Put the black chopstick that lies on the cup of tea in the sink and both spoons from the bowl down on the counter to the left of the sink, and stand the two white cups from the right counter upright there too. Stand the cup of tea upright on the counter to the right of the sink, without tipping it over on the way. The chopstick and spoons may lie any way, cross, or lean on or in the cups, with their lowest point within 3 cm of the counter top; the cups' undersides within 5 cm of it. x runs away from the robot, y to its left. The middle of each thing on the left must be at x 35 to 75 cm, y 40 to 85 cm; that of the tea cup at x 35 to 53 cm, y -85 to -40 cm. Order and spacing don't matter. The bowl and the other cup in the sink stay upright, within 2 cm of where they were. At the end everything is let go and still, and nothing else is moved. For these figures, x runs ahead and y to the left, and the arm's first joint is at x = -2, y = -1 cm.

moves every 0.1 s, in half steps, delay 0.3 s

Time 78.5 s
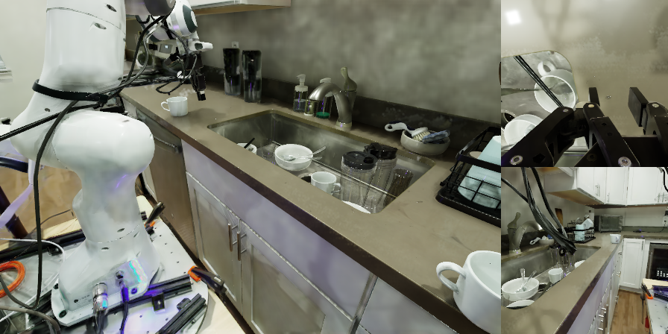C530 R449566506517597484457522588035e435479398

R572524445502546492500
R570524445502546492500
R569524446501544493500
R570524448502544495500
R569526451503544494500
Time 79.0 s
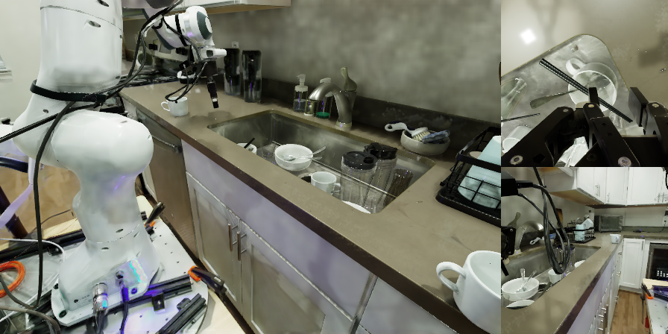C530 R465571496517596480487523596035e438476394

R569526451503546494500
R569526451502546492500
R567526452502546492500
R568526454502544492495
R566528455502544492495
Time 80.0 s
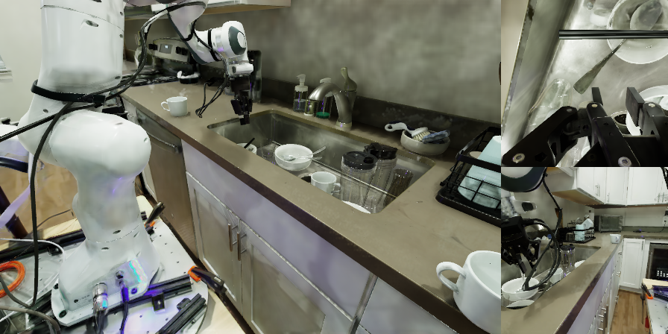C530 R495582478512595472546520587030e445476392

R567548468501544493500
R564552467501544493500
R564556467501544493500
R556560469502538495500
R545560473502530495500
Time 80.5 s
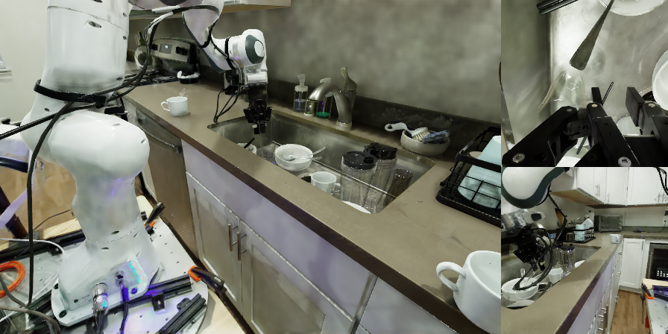C530 R509589468507595470571517569030e449478392

R534556479500522496500
R524548485501516497500
R518538490501512497500
R511532496502508499500
R506528499
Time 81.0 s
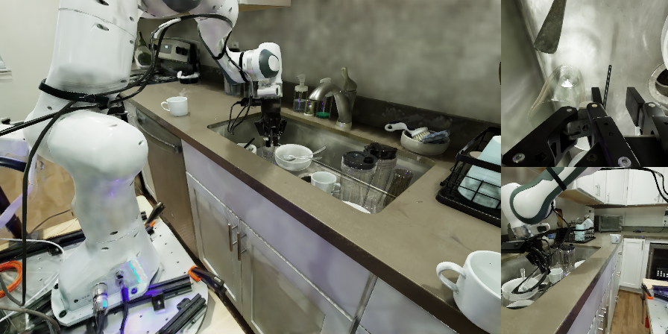C530 R519599460504595469585513551030e454481394

R503526501
R501524502
R501524502
R503524501500500500500
R503524501
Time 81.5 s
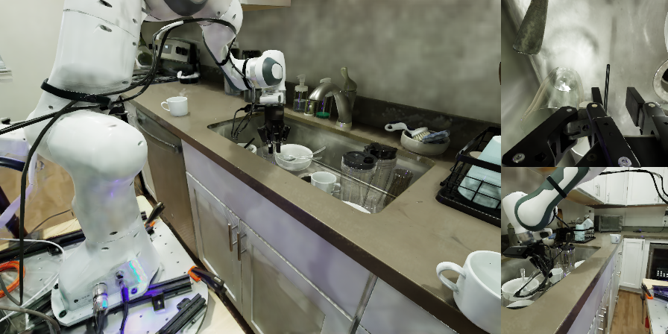C530 R521604458503595469587513547030e456482394

R501518502
R500512504
R499508507
R500506509
R500506509
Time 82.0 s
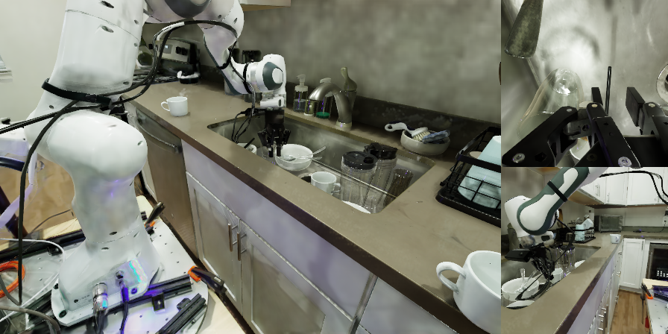C530 R522607457503595469588513546030e456483395

R499506507
R501504506
R501502506
R501500506
R500498504
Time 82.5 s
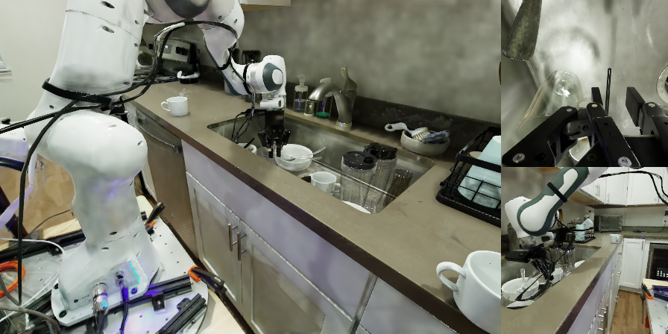C530 R522607457503595469588513546030e456483395

R502498504
hold
hold
hold
hold
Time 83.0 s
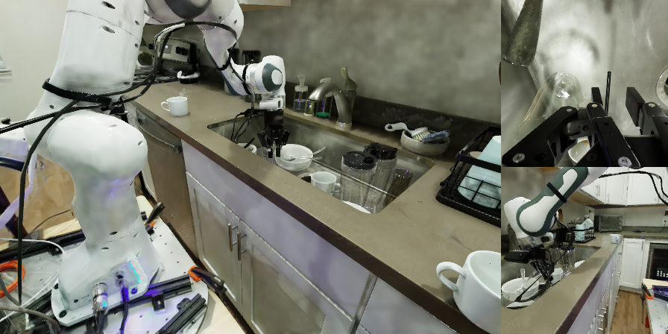C530 R521608458503595469588512547030e456483396

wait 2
R501518493498500501493
R500536487498500501493
R501552481500500500494
R503562480
R500558479
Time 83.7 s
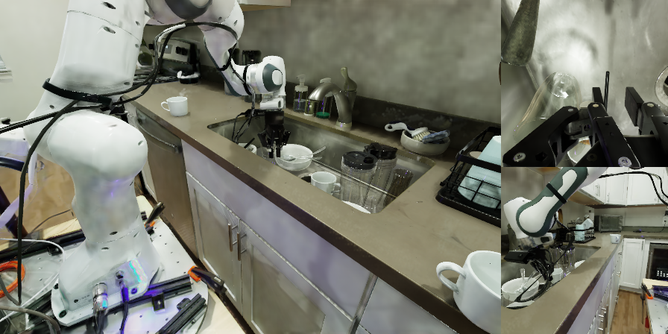C530 R522608458503595469588513546026e456484396

R498550480
R497530486
R497514490
R496504493
R496500493
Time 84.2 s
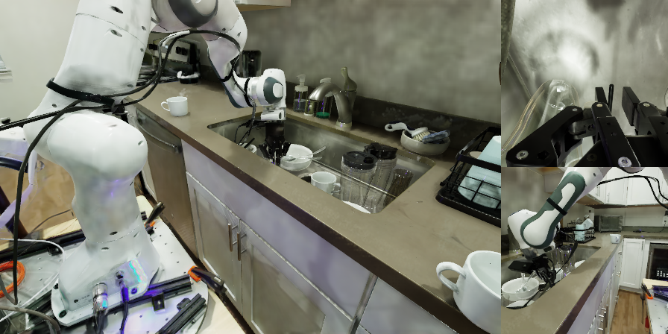C530 R523618455503595468588513546023e458487399

R496498493502500499478
R495496491500500500478
R494494494500500500482
R495492496500500500492
R496494497500500500495
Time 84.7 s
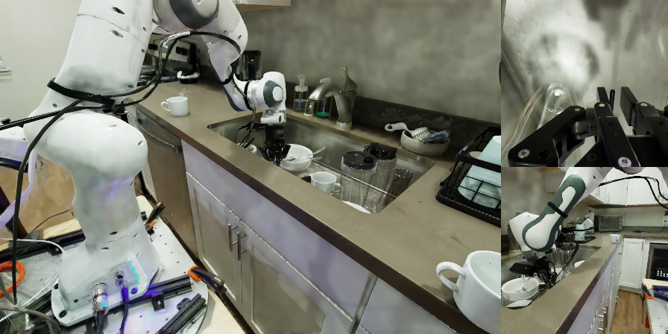C530 R523620454503595469588513546014e459488399

R497496499500500500495
R498498501500500500495
hold
hold
hold
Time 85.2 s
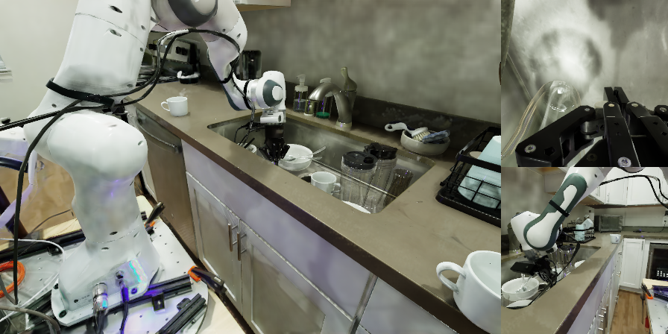C530 R522619454503595469588513546005e458487398

hold
R503486501
R503470501
R502452499
R501438497498498501496
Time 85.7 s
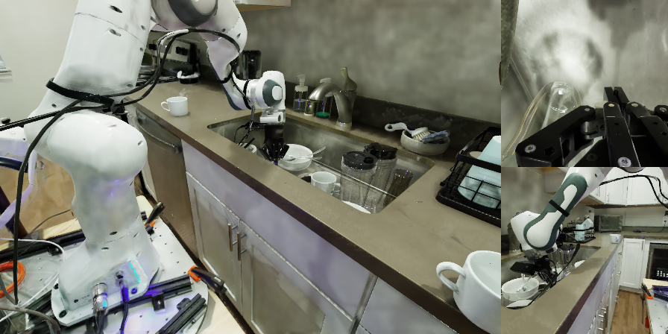C530 R522619454503595469588513546005e458486398

R498428501496488502496
R497424504496480502496
R490426515497468504496
R485430522497458504496
R483446519496462505496
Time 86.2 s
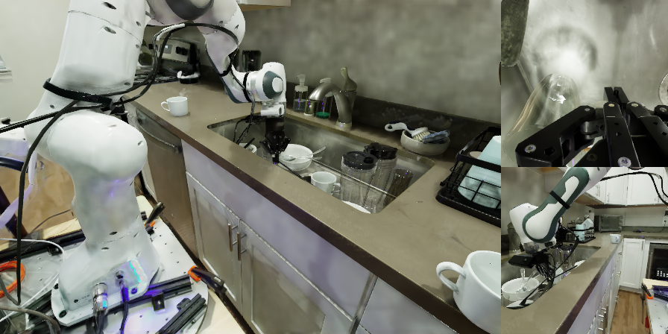C530 R523612456504596471587511549005e457484395

R483460511496468505496
R489478501495480503496
R492490493493488504496
R494496489492492502496
R494496489494496501496
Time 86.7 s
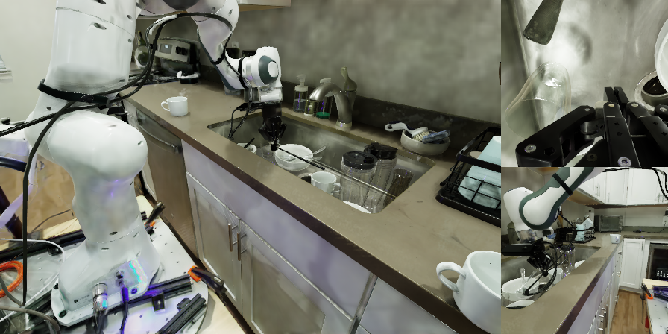C530 R521601461509596474575510565005e454480392

R495496491494496501496
R495496491495498503496
R496496493
R498496496
R500496500
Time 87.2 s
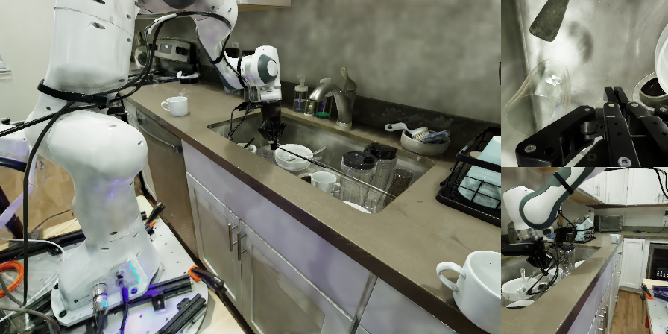C530 R521601460510596474573511568005e453479392

R503496501
R504498503
R504498503
R504500503
R502500504
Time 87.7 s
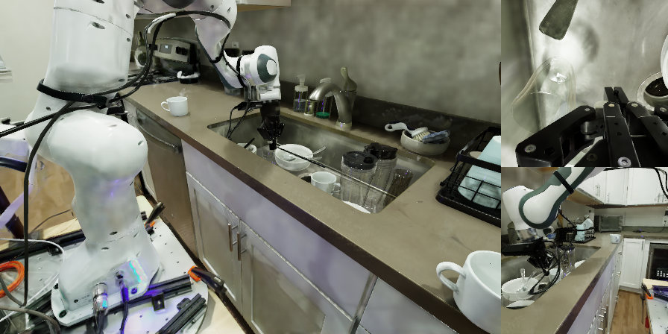C530 R520600459509596472572513568005e453479391

R500502504
R499502503
R499504503
R499504503
R499504503
R495494512500488500496
R489482522501476502496
R482470533503462501496
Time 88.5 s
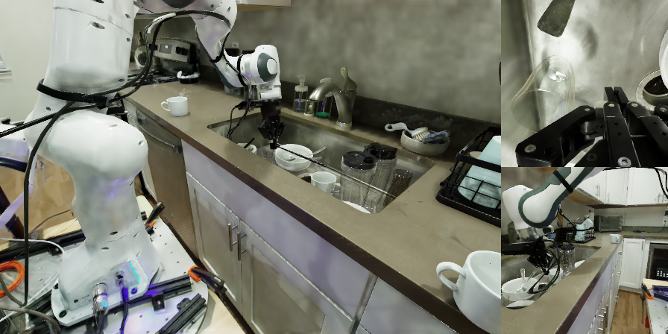C530 R520599460509596472572513568005e453479391

R476460540503452501496
R471454543503446501496
R471450543504444500496
R471452543504442500496
R471454543506442499496
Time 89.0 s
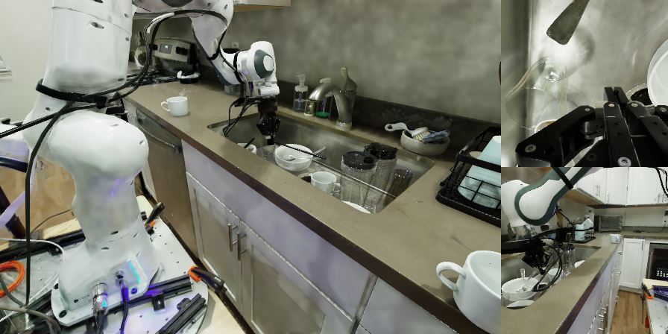C530 R518596465511596475558514580005e451478391

R472458545506442499496
R470460546508442498496
R470464549508440498496
R470466549508440498496
R470468549508440498496
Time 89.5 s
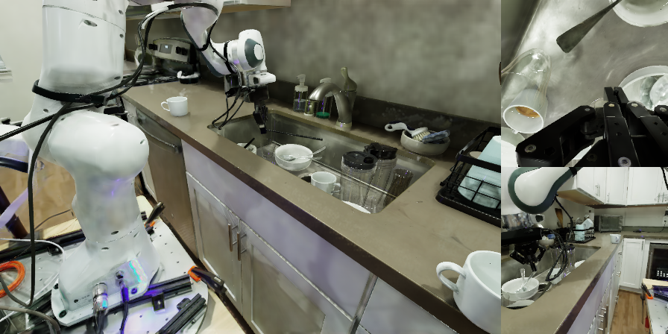C530 R511588474516597481526514595005e448476389

R470468549508442498496
R468470550508442498496
R469470551508442498496
R468470554508442498496
R467470557508442498496
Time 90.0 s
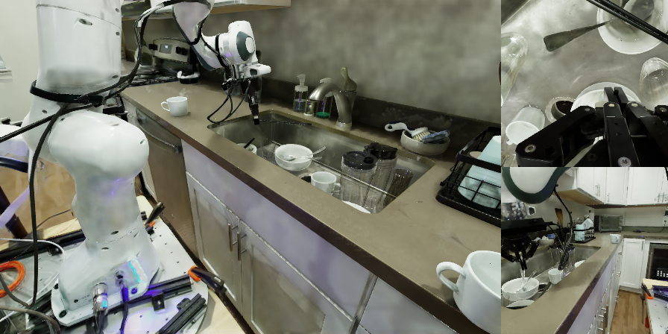C530 R504582483518598490490512599005e446474388

R467472557509442500496
R466474559510442501496
R466476559510444501496
R467478561511444503496
R468480563511444503496
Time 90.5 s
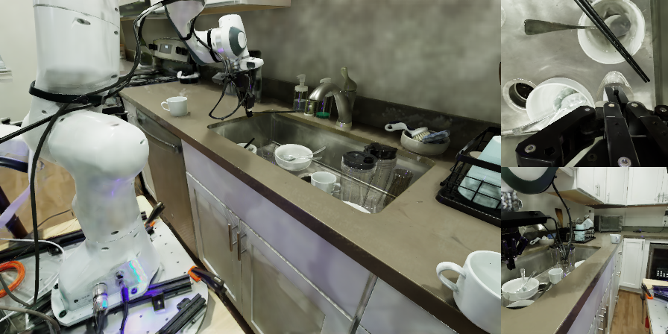C530 R497578493519598499454510589005e444473387

R470484566511444503496
R472488570511444503496
R471492573509444504496
R472496577509444504496
R472498579509444504496
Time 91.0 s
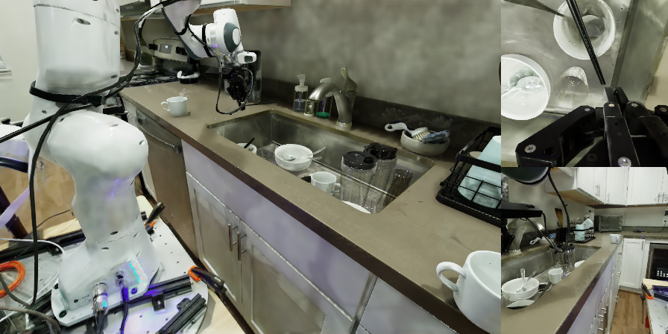C530 R489573502515599508426506567005e444474388

R472500579509444504496
R472502579509446504496
R472508579509446504496
R472512579509448504496
R476522572507456505496
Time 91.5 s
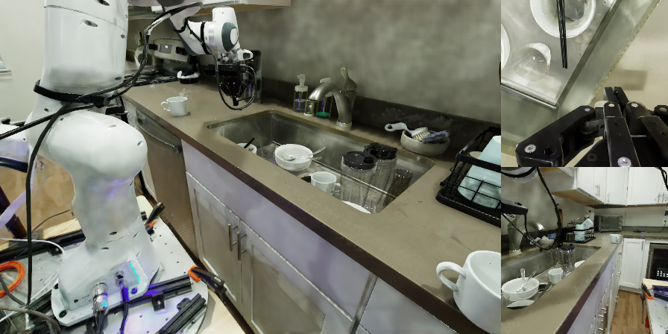C530 R482572513508599514407502536005e446477392

R481530565506466503496
R488538550505476504496
R497542536504484503496
R503532526505492502496
R505526522505496502496
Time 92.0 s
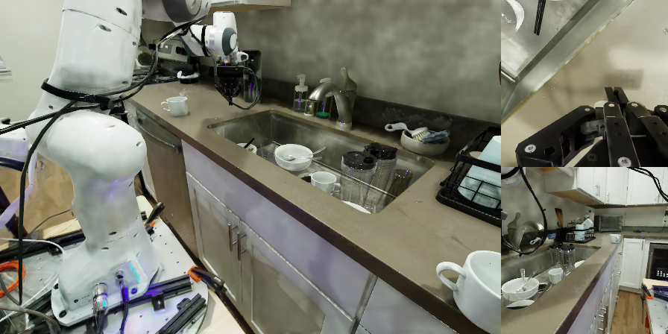C530 R475575524501598518400500507005e449482398

R506520519507498501496
R506518519509500500496
R508518519509500500496
R507518517508500498496
R508518514508500498496
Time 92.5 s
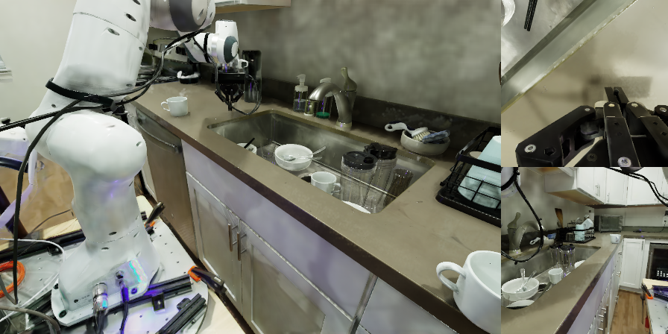C530 R474581525499599517400498501005e451486401

R508520514508500498496
R507516512508500498496
R508512511508500498496
R508508510506500499496
R507506508505500497496
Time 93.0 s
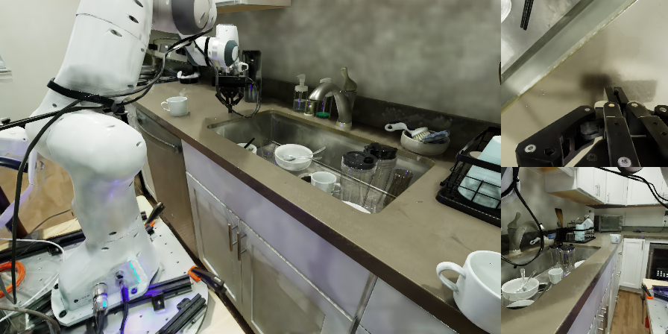C530 R474584526498598517400498501005e451487402

R508506507505500497496
R508506507505500497496
R508506507
R505504504
hold
hold
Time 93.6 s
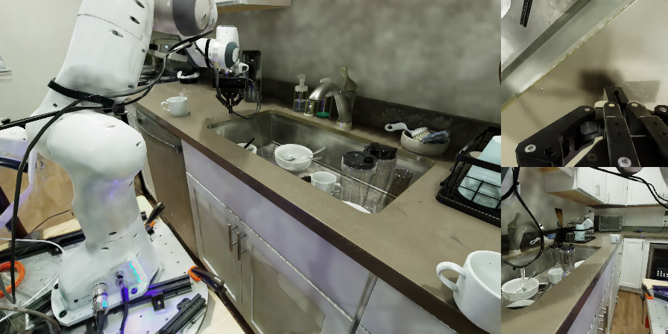C530 R475585527498598519400498501005e452487403

R499496498
R498496496
R500498496
R500498496
R500498496
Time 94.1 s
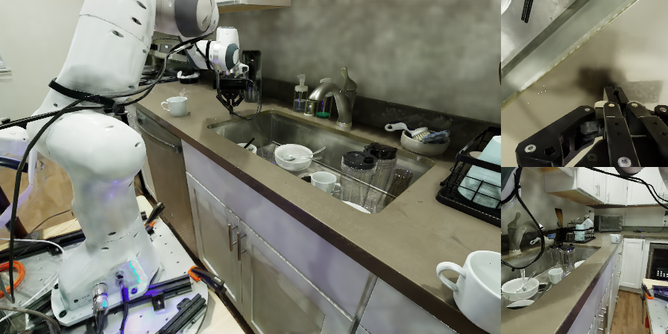C530 R475586528499598520400499500005e452488403

R501496497
R501496497
R501496497
R501496497500500500516
R501496497500500500516
R500498496500500500514
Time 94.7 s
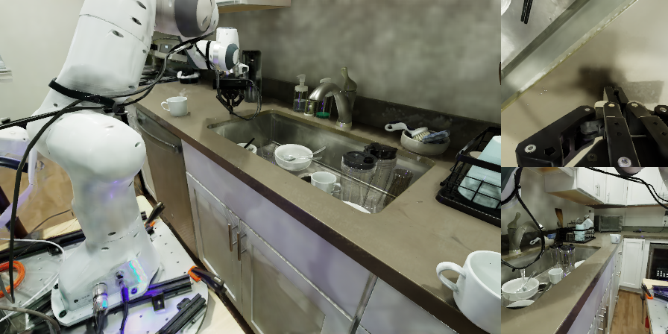C530 R475586528499598520400499501005e452488402

R498500496500500500505
hold
hold
hold
hold
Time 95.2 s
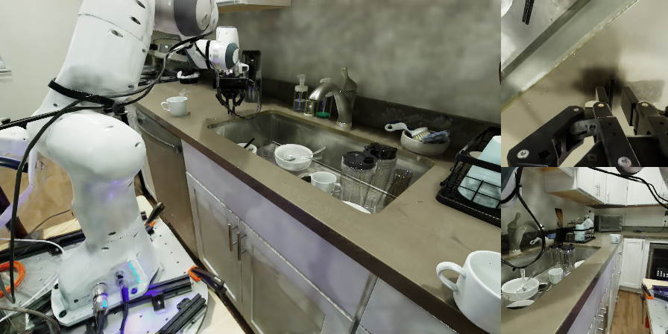C530 R475585528499598520400499501021e452487402

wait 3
R501482502
R501462502
R502450499500502500500
R501442497498504501500
R510448490498508501500
R518454483496510502500
R537464473497518499500
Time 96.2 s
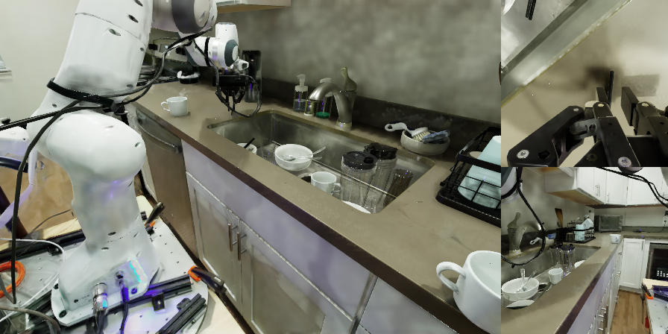C530 R476581528501598522400500501021e452486401

R552474462497526499500
R567488452498534496500
R576496447502540495500
R580504447502542492505
R583508448503544489505
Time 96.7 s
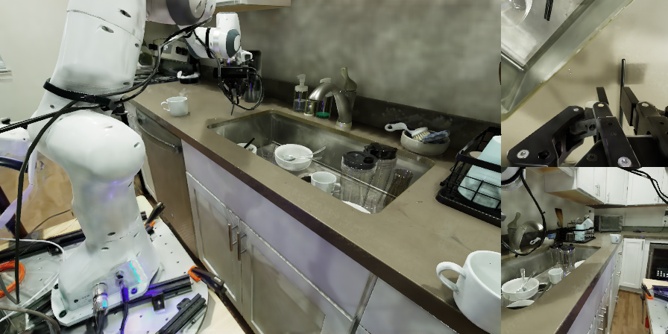C530 R482573526504597524401502512021e451482397

R581512449505544488505
R581514451505544488500
R577516453505544488500
R575518454505542488500
R574520457505542488500
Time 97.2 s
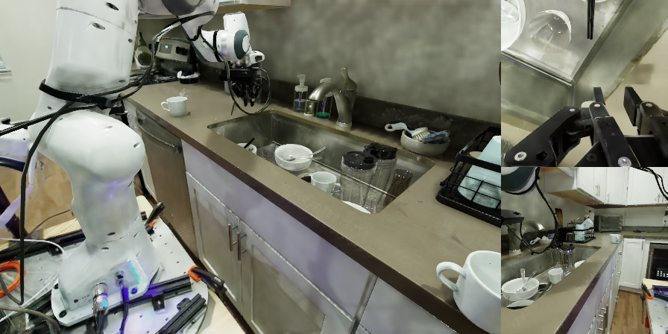C530 R498574517515596523408505539027e451479393

R575522459505542488500
R575524459505544488500
R575526461505544488500
R575528466505544488505
R576532468505542488505
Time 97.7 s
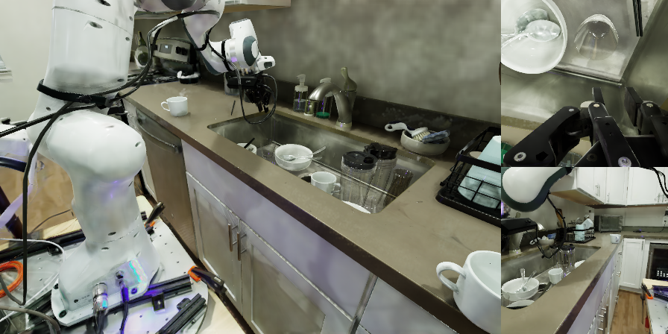C530 R514578507528594520424509564027e451478392

R577538474505542488505
R579542477505542488500
R580548479505542488500
R582548483506542485500
R584550486506542485500
